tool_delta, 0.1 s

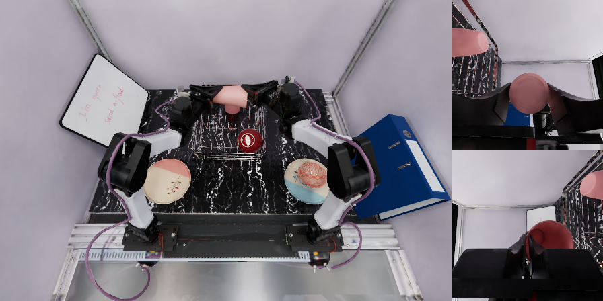R 66 556 605, -57 4 82, 5 100 -1, 7. L -36 593 610, 49 -1 87, 0 -100 -2, 66. Camera 854, -1 86 51, 100 1 0

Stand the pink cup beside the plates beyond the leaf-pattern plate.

R500500500500500500493 L500500500500500500459
